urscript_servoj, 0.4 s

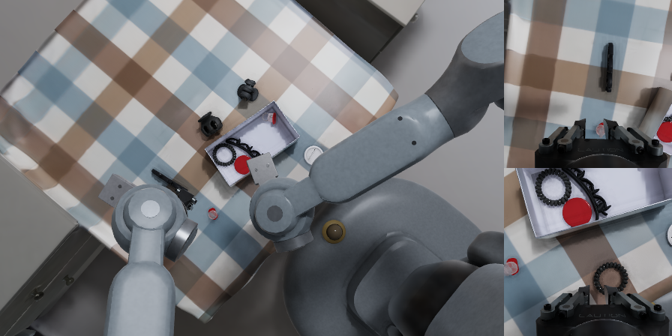R joints -17 78 -59 77 137 12 71, 325 52 42, -1 0 -100, -50 -86 0, 20. L joints 1 -53 61 -80 -141 28 -63, 453 177 112, 0 1 -100, 17 -99 -1, 25. Camera 373 57 952, 4 -4 -100, -76 -65 0
servoj([-0.3019, 1.3678, -1.0327, 1.3441, 2.3983, 0.2032, 1.2341]) # right
rq_move(203) # right
servoj([0.0144, -0.9279, 1.0578, -1.3951, -2.4694, 0.4952, -1.1071]) # left
rq_move(191) # left

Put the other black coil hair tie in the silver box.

servoj([-0.2919, 1.3684, -1.0458, 1.3417, 2.4025, 0.2101, 1.2296]) # right
rq_move(205) # right
servoj([0.0114, -0.9266, 1.0653, -1.3955, -2.4737, 0.4938, -1.1015]) # left
rq_move(192) # left
